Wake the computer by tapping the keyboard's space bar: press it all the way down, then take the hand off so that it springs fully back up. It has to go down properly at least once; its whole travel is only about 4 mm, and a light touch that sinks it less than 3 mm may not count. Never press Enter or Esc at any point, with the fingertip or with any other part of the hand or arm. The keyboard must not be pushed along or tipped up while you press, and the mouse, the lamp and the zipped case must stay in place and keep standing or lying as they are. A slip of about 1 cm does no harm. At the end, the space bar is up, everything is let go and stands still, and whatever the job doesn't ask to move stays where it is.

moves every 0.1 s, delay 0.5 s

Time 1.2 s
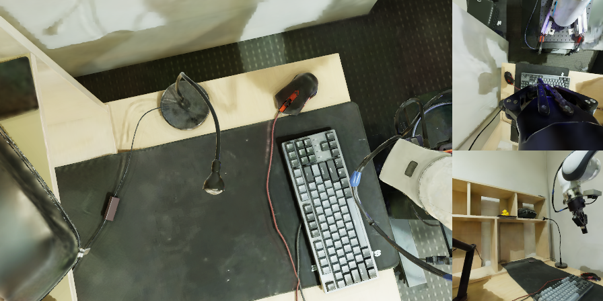C583 R577727267509597521530517406000e687637266

R499534481496502502500
R499536481496502502500
R497537481495502503500
R497542480495502503500
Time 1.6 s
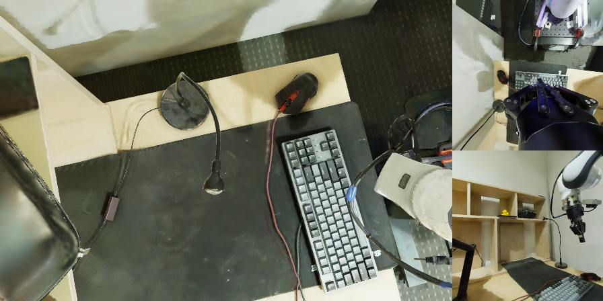C583 R576737261507598517530514405000e686636266

R498535484496502502500
R498537484496502502500
R496539484495502502500
R496544483494502502500
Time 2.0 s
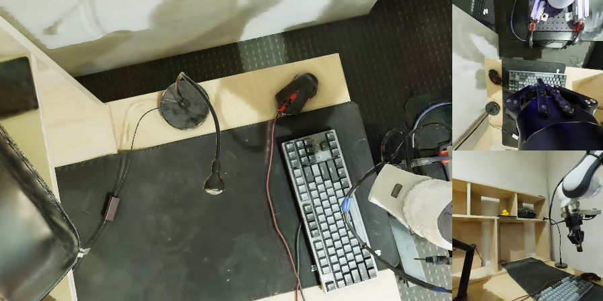C583 R576748256506599513529511405000e681636265

R497537486495502501500
R497539488495502501500
R495540489495502502500
R495543489495502502500
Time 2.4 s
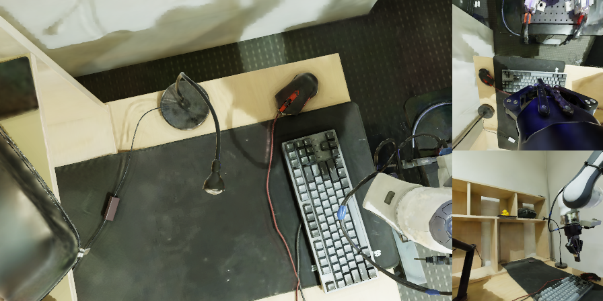C583 R575759252503600509528508404000e675635264

R496537491496501502500
R496534494497500501500
R495529496
R495525497
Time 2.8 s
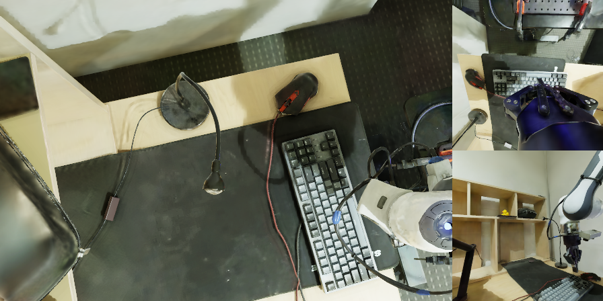C583 R575771248502600505527504404000e667635262

R495521498
R495517498
R495511498
R495509499
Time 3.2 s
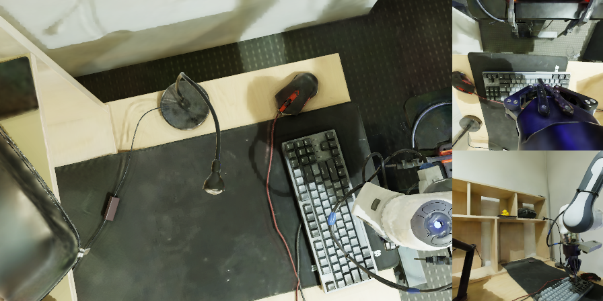C583 R574782245500600502525501403000e657635260

R494508499
R493509499
R493510499
R493509499
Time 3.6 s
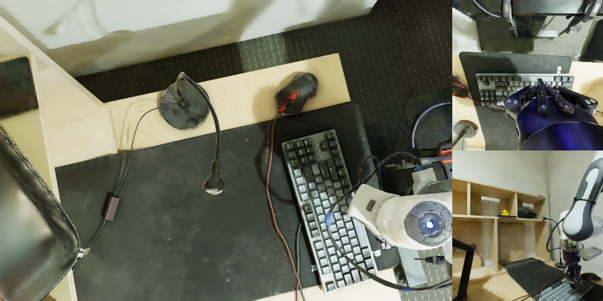C583 R574788245500600501525501403000e650637258

R493506499
R494503499
R494501499
R494500499
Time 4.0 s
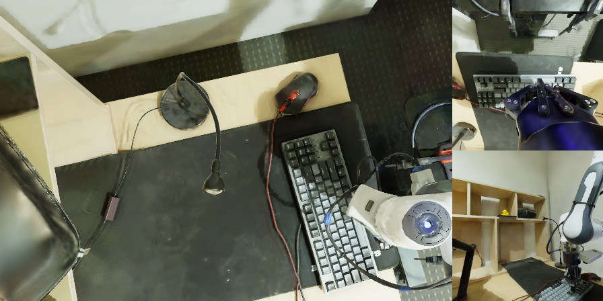C583 R574791245500600501525501403000e647637257

R495500499
R497500500
hold
hold
